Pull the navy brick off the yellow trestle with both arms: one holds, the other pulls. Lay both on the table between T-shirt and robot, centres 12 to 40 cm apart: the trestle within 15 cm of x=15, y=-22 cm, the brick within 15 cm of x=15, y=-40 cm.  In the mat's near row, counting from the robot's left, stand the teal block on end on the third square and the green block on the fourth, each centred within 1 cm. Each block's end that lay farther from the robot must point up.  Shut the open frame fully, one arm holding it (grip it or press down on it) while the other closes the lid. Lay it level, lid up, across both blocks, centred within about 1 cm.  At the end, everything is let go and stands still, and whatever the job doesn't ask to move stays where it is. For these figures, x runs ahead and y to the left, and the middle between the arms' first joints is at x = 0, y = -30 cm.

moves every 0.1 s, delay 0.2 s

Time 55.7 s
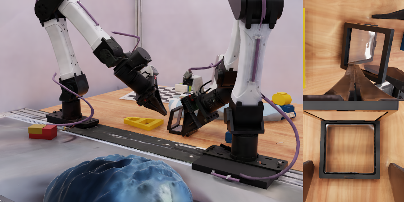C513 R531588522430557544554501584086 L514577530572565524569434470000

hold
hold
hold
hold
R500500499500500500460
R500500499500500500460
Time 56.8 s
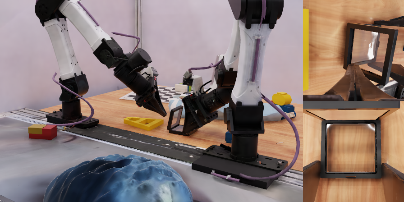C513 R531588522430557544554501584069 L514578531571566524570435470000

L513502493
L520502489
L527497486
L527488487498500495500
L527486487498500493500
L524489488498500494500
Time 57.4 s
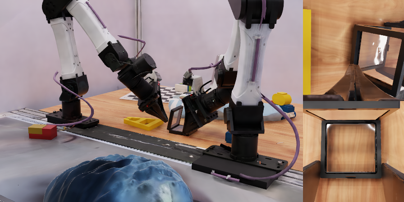C513 R531588522430557544554501584069 L516582530568569525573440469000

L524492487498500495500
L522491488498500495500
L520490489498500495500
L519491489498500495500
L519492489499500496500
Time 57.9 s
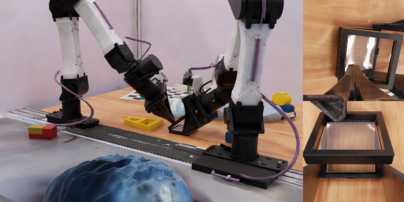C513 R531588522430557543554501584069 L521583528569568525572438469000

L519494489499500496500
L519495488498500496500
L516496488498501497500
L514497487497501497500
L514497488497501497500
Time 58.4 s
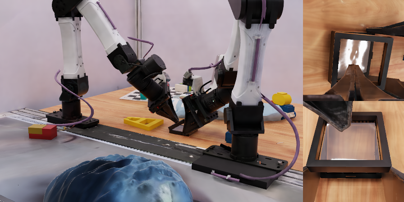C513 R531588522431557544554501584069 L524582527569567527572438469000

L514496487496501497500
L513496487496501497500
L513496488496501497500
L513496488496501497500
L513496487496501497500
L513496488496501497500
L513496488496501497500
L512496488496501497500
L512496488496501497500
L512496488496501497500
R500500500501500501509 L514500487496501497509
L516504486496501497500
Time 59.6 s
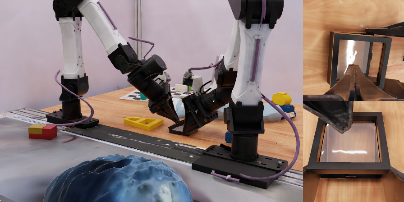C513 R531588522431557544554501584069 L524582527569567527572438469000

L517507486496501497500
L516509486496502497500
L510508488497502499500
L506512490498502501500
L503515491499502503500
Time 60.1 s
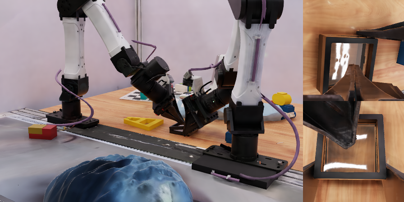C513 R531588522431557544554500584069 L529583526573563526568433470000

L501517492499502504500
L498518493500502506500
L496517494500502507500
L494517495500502507500
L493517495500502508500
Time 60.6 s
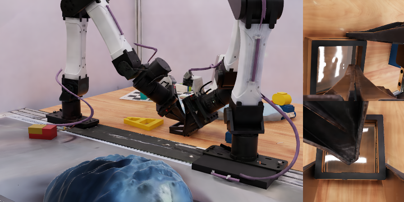C513 R531588522431557544554500584069 L532582525575561525566430471000

L492517495500502508500
L492517495500502508500
L492517496501502508500
L491517497501502507500
L491517497501502507500
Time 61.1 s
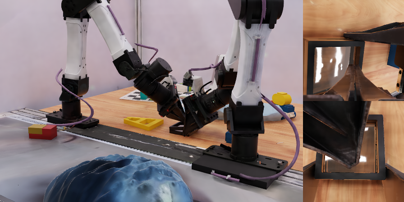C513 R531588522431557544554500584069 L532582524575560525566430472000

L490517497501502508500
L490517497501502508500
L490517497501502508500
L490517497501502508500
L490519497501502508500
L490521497501502508500
L490521497501502508500
L489521498501502508500
L488521498501502509500
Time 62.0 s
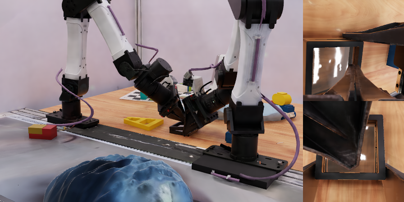C513 R531588522431557544554500584069 L533582524576560525565429472000

L487521498502502509500
L487521498502502509500
L487521498502502509500
L487521498501502509500
L487521498501502509500
L487521498501502509500
L487521498502502509500
L487521498502502509500
L487521499502502509500
L487521498501502509500
R500500500 L500500500500500500500
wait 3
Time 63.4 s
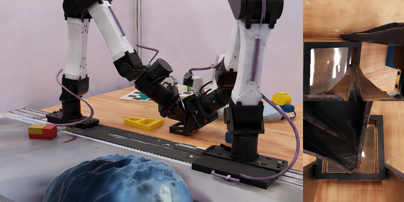C513 R531588522430557544554501584069 L534583524577559525564429472000

L499501499
hold
L493511500501501504500
L487520501502502508500
L480531502503503512500
L474539502504504516500
L473540503504504516500
L472540504505504516500
L473535504505503515500
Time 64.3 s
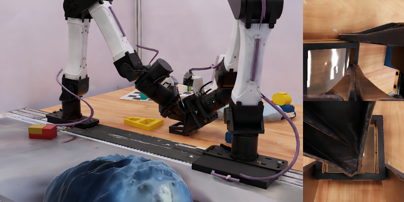C513 R531588521430556543553501585069 L533584523576560524565429472000

L474533506505503515500
L474532506505503515500
L485518504503501508500
L496505503502499502500
L496505503
L494507503502500503500
L494507502502500503500
L494507503502500503500
L494507503502500503500
L494507503502500503500
L494507503502500503500
L494507502502500503500
L494507502502500503500
L495506503502500503500
L495506503502500503500
L495506502
L496505502
L496505502
L496505502
L496505502
L496505502
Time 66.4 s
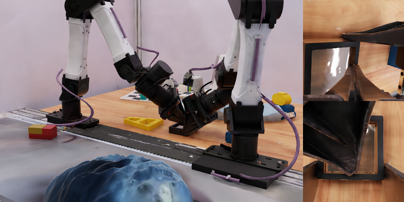C513 R531588521430556544554501584069 L534584523576560524564429472000

L496505501
L496505501
L496505501
L496505501
L496505501
L496505501
L496505501
L496505501
L496504501
L497504501
R500500500500500500518 L496505501500500502490
R500500500500500500518 L496505501
R499500499499500500514 L497504501
R499501498 L496504501
R499501498 L497504501
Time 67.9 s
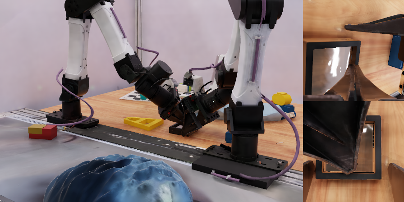C513 R532588522431557545554500584086 L533584523576560524564429472000

R499501498 L496504501
R502495496 L496497501
R505490494 L496489501
R508482492 L493481503
R510475492 L492474504
R512467490499498501500 L495470504502500502514
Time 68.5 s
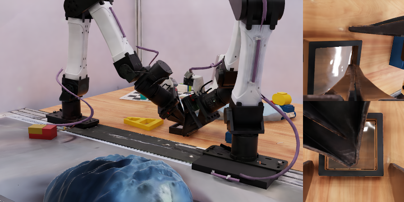C513 R532587521431557545555501584086 L532584524575561525566431471000

R512463485498499502500 L500466502503500502510
R508472484497498502500 L508465499502500499509
R511481477495505502500 L513468497506500502515
R516490472494512503500 L517469494509500503515
R523493470494519503500 L520470493512500506527
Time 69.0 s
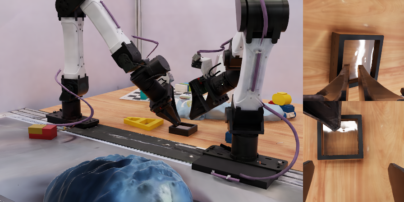C513 R538573521434555550558495581086 L524583527565570529575445464012

R527496469494523503500 L522474493513500507516
R527505467490525504500 L524474493513499506527
R527510467488526504500 L528471493513499503517
R517514474488518504500 L532467491507498495511
R514514476489516504500 L533468491506498494516
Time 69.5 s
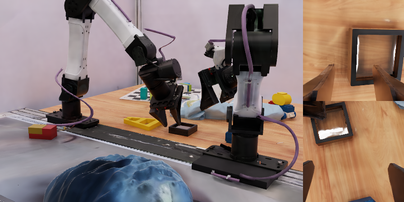C513 R549564513450551570578492562086 L520585527543578545584482450056

R513514478489515505500 L533469491505498492516
R515512478491517505500 L536470489505498492512
R511511482492513504500 L537471488502498488500
R507511484493509504500 L535473488500498488514
R505512486492508504500 L535475488499497487514
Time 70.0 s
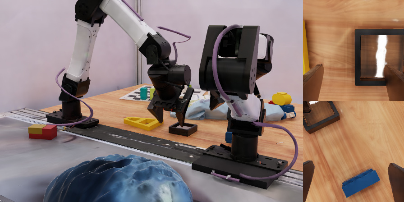C513 R556563508465551578589494544086 L520583528533576556584503446072

R506510487493508504500 L536476487499497486510
R505506489495507503500 L538478485498498485500
R506506490495507503500 L537479485497497485500
R506504490496507503500 L537480485497497486500
R504502492497506502500 L536481485497497485500
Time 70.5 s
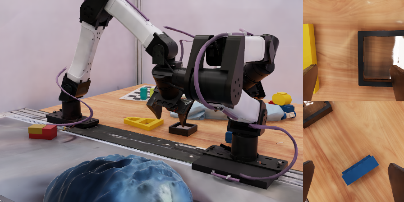C513 R559565505471554579593497536086 L520582529529574561583513445086

R502501494498503501500 L536482485495497483500
R499501496 L535483485494497482500
R499501497 L535484485492497481500
R499501497 L535484485492496481500
R499500498 L535484485492496481500
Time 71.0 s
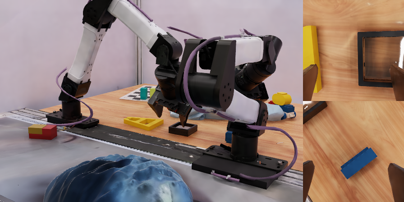C513 R560565503475555580595499531086 L520581529526572564582518445086

L534484485492497482500
L531486487493497483500
L523490491495498487500
L516493494496498490500
L511494496497499493500
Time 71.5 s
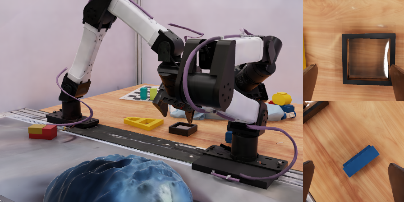C513 R560565502475556579595500530086 L525579526531572561584509446086

L507495497498500495500
L504495499
L501495500
L500496501
L499497501
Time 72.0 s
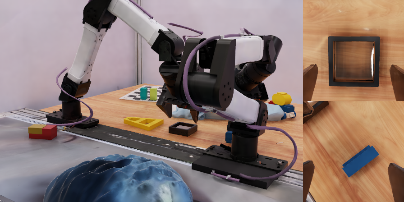C513 R560565502475556579595500531086 L529579525536572560585502447086

L498499501
L498501502
L497501502
L498501502
L498501501
L498502501
L498501501
L498501501
L498501501
L499501500
L498510501
L498517501
L498522502
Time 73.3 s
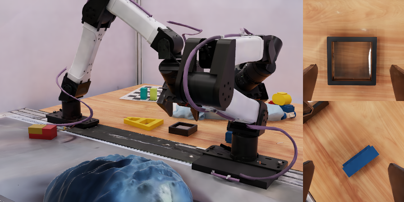C513 R560565502475556579595500531086 L529577524537572559585501447086

L500518500
L501518500
L501519499
L500521501
L499521500
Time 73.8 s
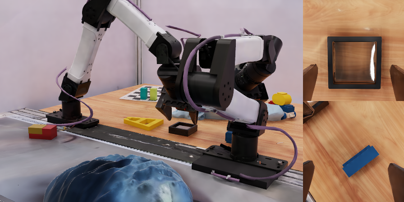C513 R560565502475556579595500531086 L528581525537572559585500447086

L499522501502500503500
L498524501502500503500
L497524502502500503500
L497521502502500503500
L498517501502500503500
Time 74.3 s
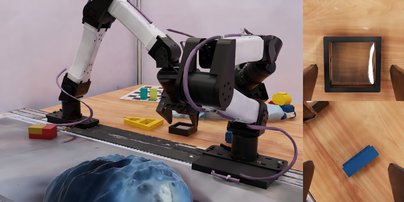C513 R560565502475556579595500531086 L529584525538571559585499447086

L499515501502500503500
L498515501502500503500
L498514502502500503500
L498512501502500503500
L499507501
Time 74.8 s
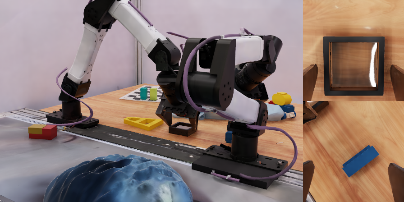C513 R560565502475556579595500531086 L528587525537571559584500447086

L499503501
hold
hold
L500501500500500500460
L500500500500500500460
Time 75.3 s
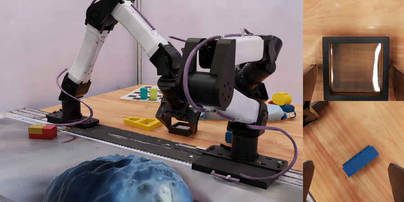C513 R560565502475556579595500531086 L528588525536571560584502447086

L499500500500500500460
L499500500500500500460
L499500500500500500460
L499500500500499500460
L499487500
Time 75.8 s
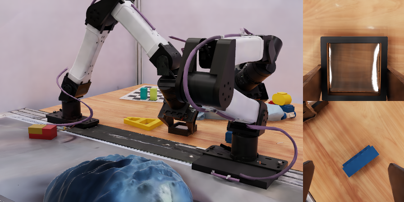C513 R560565502475556579595500531086 L528588525537571560584502446069

L500473500
L500451502500497500490
L502430503499496499490
L499425519498494497490
L490428537498494496490
L483449551499494498490
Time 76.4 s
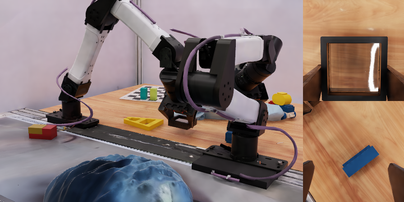C513 R560565502475556579595500531086 L529577525535571561585504447069

L481469554500495500490
L481485549
L488493530
L493492528499501498490
L497488529497501496490
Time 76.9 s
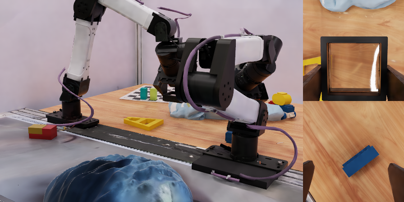C513 R560565502475556579595500531086 L522567546527571565589507455069

L494488537497500495490
L498487528497500495490
L499488526496501495490
L500491525496502496490
L496493533496501496490
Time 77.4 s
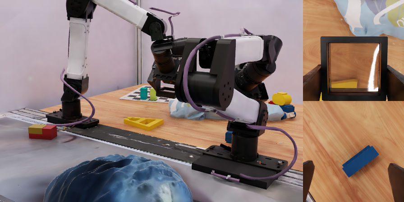C513 R560565502475556579595500531086 L519566559525570567591507458069

L498491526496501495490
L500489525497502494490
L502489525497503494490
L499491533496502495490
L501491527497501494490
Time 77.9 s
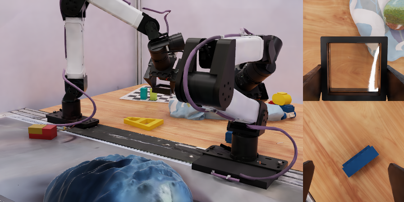C513 R560565502475556579595500531086 L515566572524571567591508459069

L502490526497502494490
L503490527497504494490
L501490534497503493490
L502489528498502493490
L504488526499503493490
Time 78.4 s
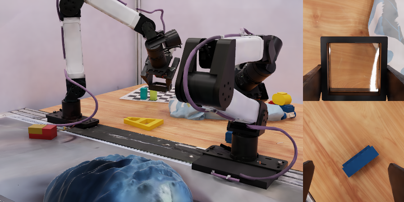C513 R560565502475556579595500531086 L511566584520572567592509463069

L506488528499504492490
L504488536499503492490
L504488529499502492490
L506488529499504492490
L507488530499505492490
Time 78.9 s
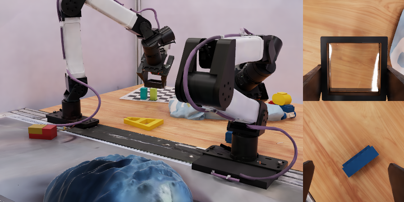C513 R560565502475556579595500531086 L506565601516572567594508468069

L506488538500504492490
L507488532500503492490
L512487532501504492490
L515484536501505492490
L514481545502504491490
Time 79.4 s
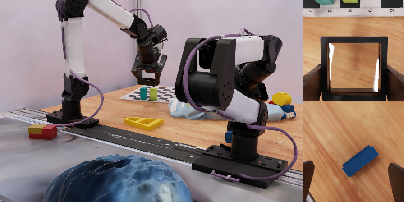C513 R560565502475556579595500531086 L501567611514574565595509469069

L513481538503503490490
L513482538503503490490
L513482539503504491490
L513481547503504491490
L512481539504503491490
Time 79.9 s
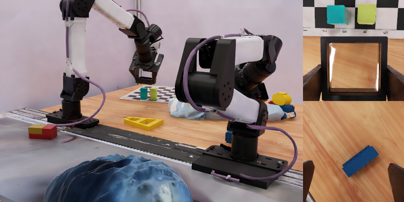C513 R560565502475556579595500531086 L499567622514575565595509470069

L513490532504504491490
L517496524505505491490
L518501524505505491490
L517499521504504491490
L515499516504503491490
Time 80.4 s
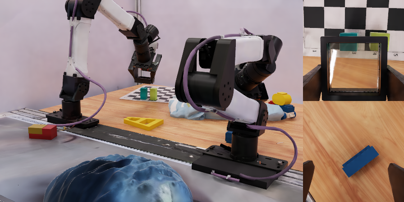C513 R560565502475556579595500531086 L497570633513575564595508471069

L515499511504503491490
L516500508504504491490
L514502507503504492490
L514501507503504493490
L514500507503503493490
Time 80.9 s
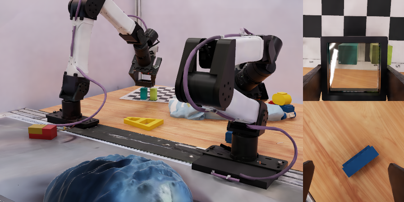C513 R560565502475556579595500531086 L498573636514574565595507471069

L513499507503503493490
L513500507503503493490
L512500505502503493490
L511500504502503494490
L510500503501503495490
